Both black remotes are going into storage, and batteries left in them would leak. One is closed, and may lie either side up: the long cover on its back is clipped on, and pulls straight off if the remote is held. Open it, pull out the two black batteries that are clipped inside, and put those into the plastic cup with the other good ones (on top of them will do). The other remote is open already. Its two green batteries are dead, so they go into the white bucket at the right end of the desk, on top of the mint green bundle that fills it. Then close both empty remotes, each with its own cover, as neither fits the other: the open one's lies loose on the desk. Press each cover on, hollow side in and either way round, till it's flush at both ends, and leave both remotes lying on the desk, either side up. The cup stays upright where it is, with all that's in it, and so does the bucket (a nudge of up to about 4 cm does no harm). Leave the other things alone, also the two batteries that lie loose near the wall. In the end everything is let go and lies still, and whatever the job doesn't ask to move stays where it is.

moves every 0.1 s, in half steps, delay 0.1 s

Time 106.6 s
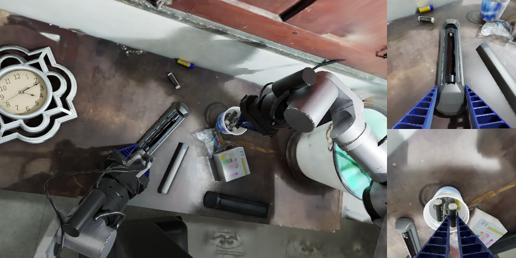C570 R603699278500600500575500433013e647612234 L537714258555556561574500433050e473655158

L498504498
L498504498
L498504498
L498504498
L498504498
L498504498
R500500500500502500515 L498504498500500502514
R500500500500502500515 L498504498500500502513
R500500500500500500512 L498504496498500500511
R500498502 L502496502
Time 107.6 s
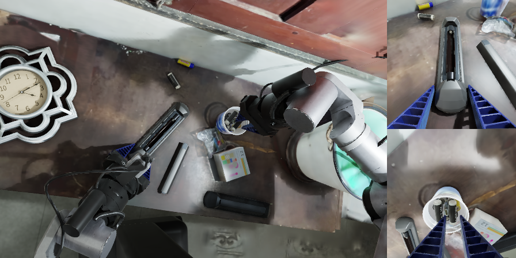C570 R603699278500600500574500433027e647612234 L537715257555557561574500433062e473655158

R500498502 L500494502
R498498500 L500496502
hold
R498476500 L496490498
R498452498500498500500 L494480495
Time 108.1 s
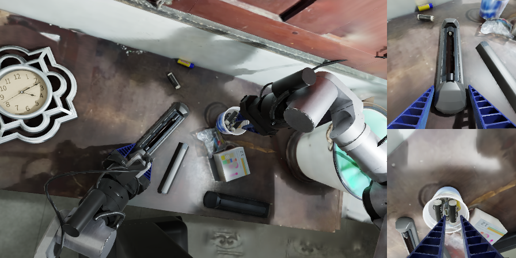C570 R603698278500600500574500433027e647612234 L537714258555557561574500433062e472655158

R479456488500492500500 L492476495
R458472473500486500500 L491478493
R447492462498486502500 L489478491
R447502462498490502500 L489480489
R448510460498492500500 L487480489
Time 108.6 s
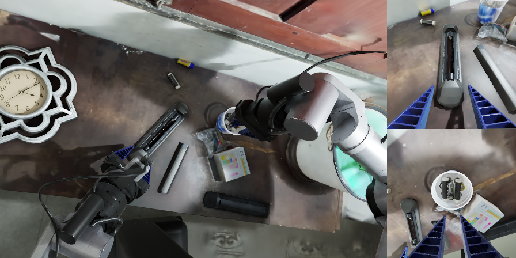C570 R593691271499600499579500439027e646611236 L535708255555557561574500433062e470653155

R448512460500490500500 L487482487
R448514460500490500500 L487484485
R448514460500492500500e474530504 L487486483
R450516460500492500500e472532504 L485486483
R448518458500494500500 L485486483
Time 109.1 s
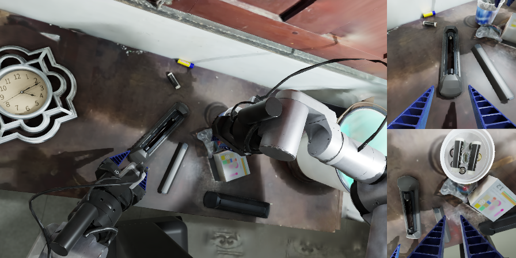C570 R580695262499600499583501445027e640616238 L532705252555557561574500433062e467650151

R450520460500492498500 L485486485
R450522460500492500500 L485486485
R453522462500492500500 L485486485
R455524462500492500500 L485486483
R474516476 L491492491
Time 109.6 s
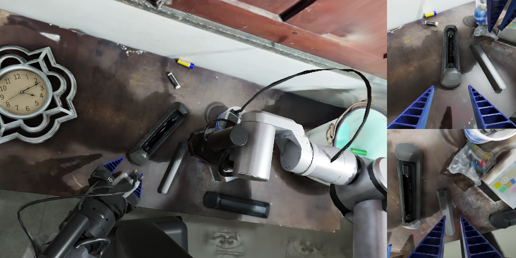C570 R567700252499600500587501450027e632622239 L528701248555557561574500433062e464646147

R478516480500494500500 L491494493
R474520480500494500500 L491492491
R472520474498494500500 L489492489
R487514485 L494494495
R493516493500498498500 L496494496
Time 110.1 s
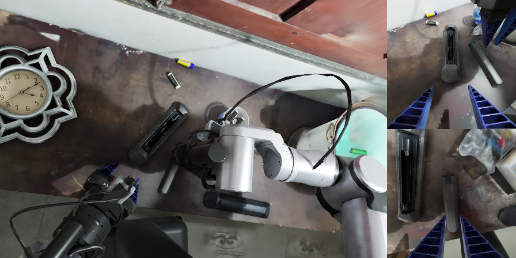C570 R562704248499600499589500454027e627625239 L526700246555557561574500433062e462643145

R496520494 L496494494
R493518493500496500500 L496496494
R496516494 L496496496
R496514496 L496496496
R498514496 L496496496
